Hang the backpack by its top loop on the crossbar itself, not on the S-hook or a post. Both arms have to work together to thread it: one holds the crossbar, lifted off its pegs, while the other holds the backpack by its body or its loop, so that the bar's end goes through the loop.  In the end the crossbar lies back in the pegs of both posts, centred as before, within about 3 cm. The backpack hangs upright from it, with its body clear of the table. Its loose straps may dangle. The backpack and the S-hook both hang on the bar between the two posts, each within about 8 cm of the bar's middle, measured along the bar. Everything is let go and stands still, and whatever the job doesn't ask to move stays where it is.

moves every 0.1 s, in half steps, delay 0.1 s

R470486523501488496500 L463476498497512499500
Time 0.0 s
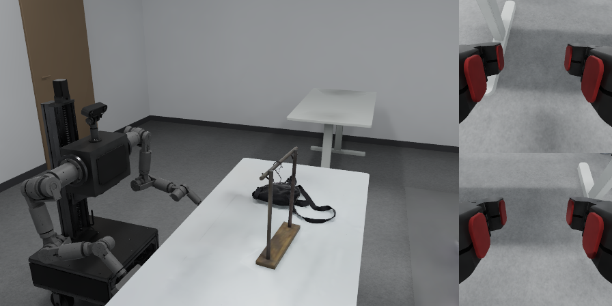C519 R436819599567569472464498407106e291758642 L509835800570568479470502405106e366759855 E500519

R448464550499474492500 L426452488497524497500
R433464562500468494500e378468427 L407448491497528499500
R433462562500468494500e378450408 L405450489496526499500
R433462562499468492500 L407448491495526498500
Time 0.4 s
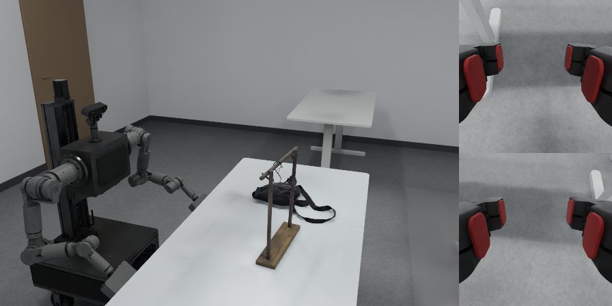C519 R423811608575565486482499402106e274753633 L493822799567565465453500412106e362754874 E500519

R432464565501468491500 L406450491497528499500
R461478539501482496500e437446448 L445474494500516500500
R490492514499494498500 L462488494500512500500e571410615
R504494505 L471500491501510502500e516464539
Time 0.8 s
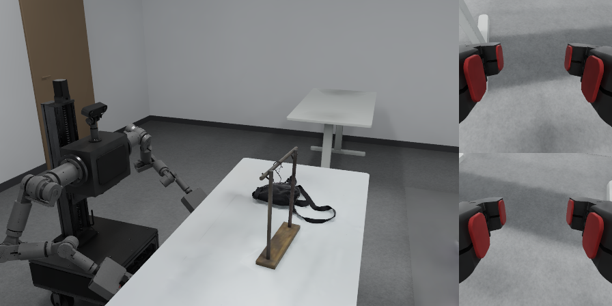C519 R414807616578562496495500400106e258743623 L483815797564563456443500418106e367741897 E500519

R505492507 L491502499
R505492507
R504494505 Le494508500
R501496504 Le493510498
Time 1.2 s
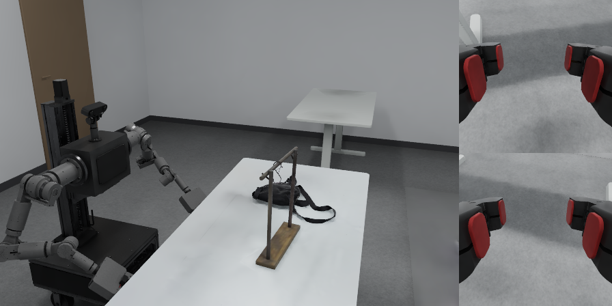C519 R414807616579562496495500400106e258743623 L480816797562564455441500419106e369737901 E500519

R501496504
hold
R500484500e501484497 L503486501e494490496
R500472500e501470497 L503472501e494476496
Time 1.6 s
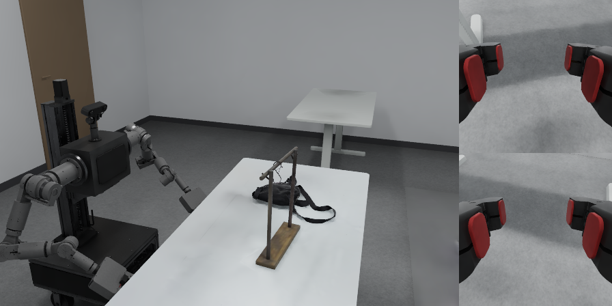C519 R414806616579562496495500400106e258741623 L481816797562565455442499419106e369736900 E500519

R500464500e502464499 L500464500e497466497
R500464500e502464499 L499464498e497464499
R500464500e502464499 L500464500e499464498
R501464502e502464499 L500464500e497464499
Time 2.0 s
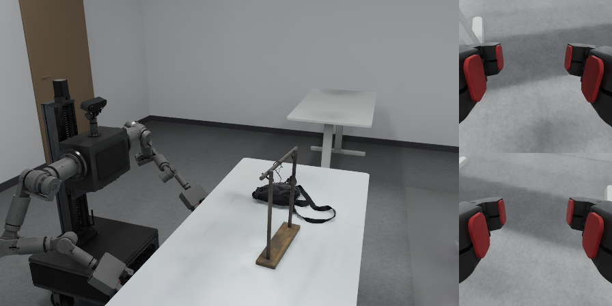C519 R414799616579562496495500400106e258735623 L481809797562564455442500419106e368730900 E500519

R501462502e502464499 L500464500e499464498
R500462500e502464499 L500464500e500464500
R500464500e500464500 L500464500e499464498
R500464500e502464499 L500464500e497466499
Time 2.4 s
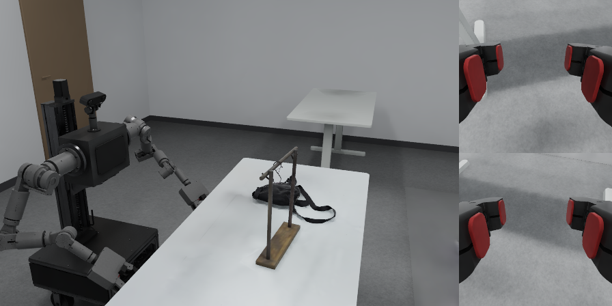C519 R414792616579562496495500400106e258728623 L481802797562564455442500419106e368723900 E500519

R500462500e502464499 L500464500e499466498
R500464500e500464500 L500464500e500464500
R500464500e502464499 L500464500e499464498
R500464500e502464499 L500464500e499466498
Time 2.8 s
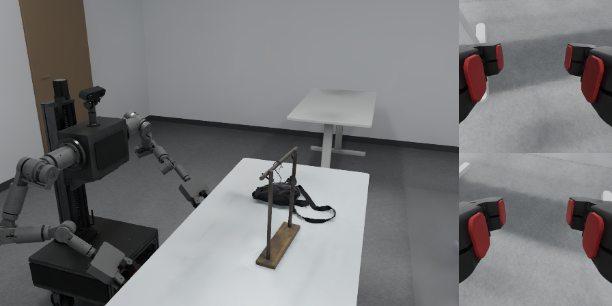C519 R414785616579562496495500400106e258721622 L481795797562564455442500419106e368716900 E500519

R501464502e502464499 L500464500e499466498
R501462502e503466501 L500464500e499466498
R500462500e500464500 L500464500e500464500
R500464500e502464499 L500464500e500466500
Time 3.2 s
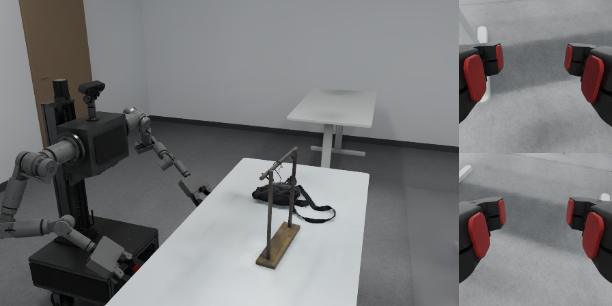C519 R414778616579562496495500400106e258714622 L481788797562564455442500419106e368709900 E500519

R500464500e502464499 L500464500e499466498
R500464500e502464499 L500464500e499466498
R500464500e500464500 L500464500e499466498
R500464500e502466499 L500464500e500466500
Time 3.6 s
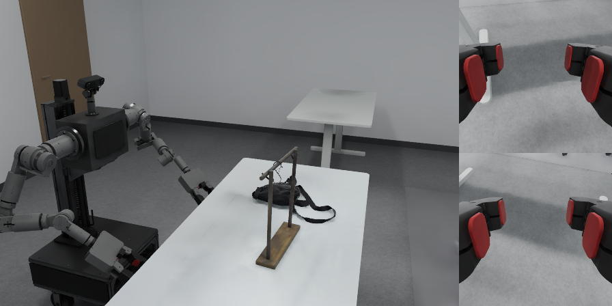C519 R414771616579562496495500400106e258707622 L481781797562564455442500419106e368702900 E500519

R501464502e502466499 L500466500e500466500
R501462502e502466499 L500464500e499466498
R500464500e500464500 L500464500e499464498
R500464500e500464500 L500464500e499464498
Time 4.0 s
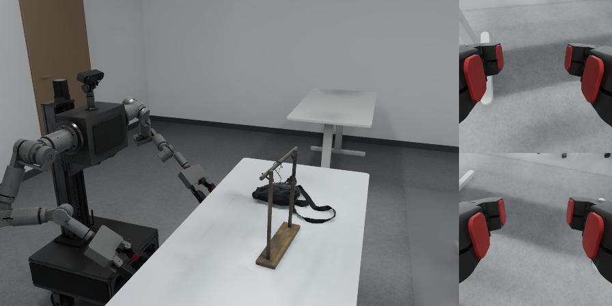C519 R414764616579562496495500400106e258700622 L481774797562564455442500419106e368695900 E500519

R500464500e500464500 L502464499e499466498
R500464500e500464500 L500464500e499464498
R500464500e500464500 L500464500e500464500
R500462500e502464499 L500464500e499464498
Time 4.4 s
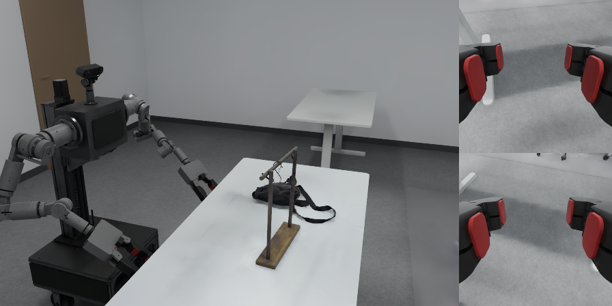C519 R414757616579562496495500400106e258693622 L481767797562564455442500419106e368688900 E500519

R500462500e502464499 L500464500e499466498
R500464500e502464499 L500464500e499464498
R500464500e502464499 L500464500e499464498
R500464500e502464499 L500464500e499464498
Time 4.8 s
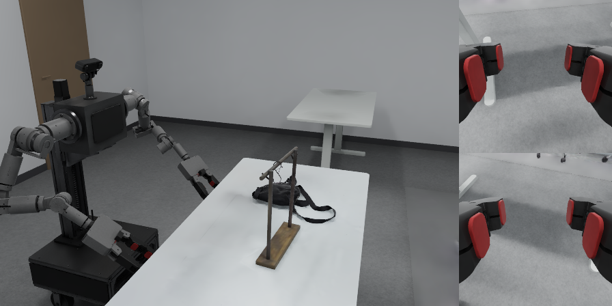C519 R414749616579562496495500400106e258685622 L481759797562564455442500419106e368680900 E500519

R500464500e503464501 L500464500e499464498
R500464500e503464501 L500464500e499466498
R500464500e502464499 L500464500e499466498
R501464502e502464499 L499464498e499466498
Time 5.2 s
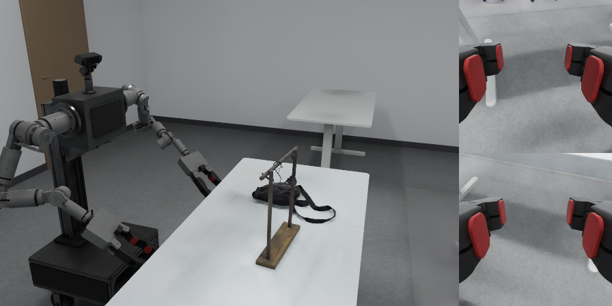C519 R414742616579562496496500400106e258678622 L481752797562564455442500419106e368673900 E500519

R501462502e502464499 L499464498e499464498
R500462500e500464500 L500464500e500464500
R500464500e500466500 L500464500e500464500
R500464500e500464500 L500464500e499466498
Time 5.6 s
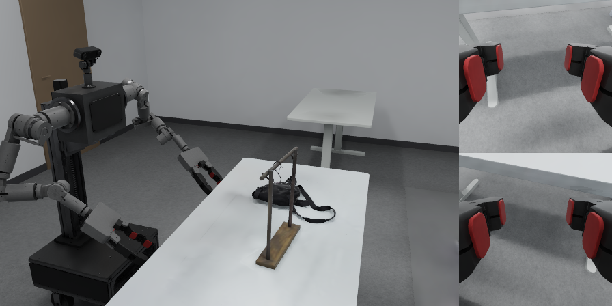C519 R414736616579562496495500400106e258672622 L481745797562564455442500419106e368667900 E500519

R500464500e500464500 L500464500e499466498
R500464500e500464500 L500464500e499466498
R500464500e500464500 L502464499e499466498
R500464500e500464500 L500464500e499466498
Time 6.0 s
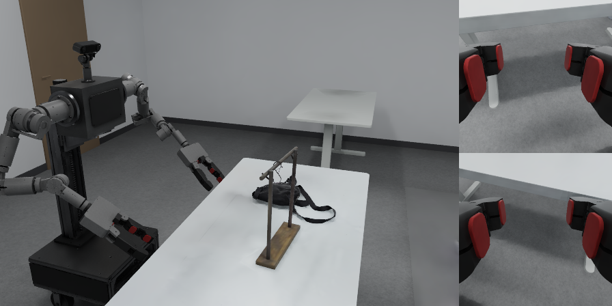C519 R414729616579562496495500400106e258665622 L481739797562564455442500419106e368660900 E500519

R500464500e500464500 L500464500e498464501
R500464500e500464500 L500464500e500464500
R500470500e500472500 L500472500e500472500
R500484500e500486500 L500486500e497486499
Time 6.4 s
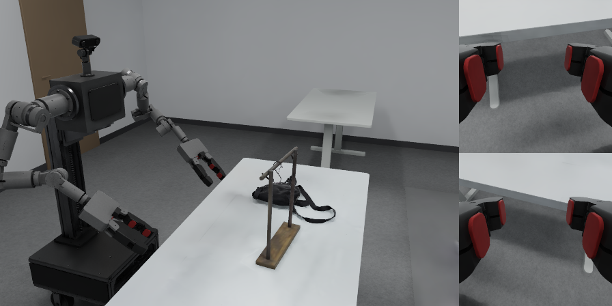C519 R414722616579562496495500400106e258659622 L481732797562564455442500419106e368654900 E500519

R500496500e500496500 L500496500e497496499
Re500498500 Le497500499
Re500498500 Le497500499
Re500498500 Le497500499
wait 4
R505482513509500497500 L511452490491498486500
R510464528516502492500 L524404479482498473500
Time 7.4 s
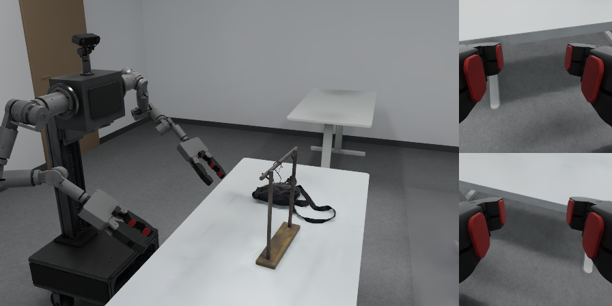C519 R414722618579562498496502400106e258657622 L482728797565561454443499418106e369652900 E500519

R512458534520502491500 L536398464485502476500
R512458532520502491500e488470466 L544414457491500486500
R511460532520502491500e488466462 L564428447501500497500e711400527
R511460532518500490500 L579436440508500506500
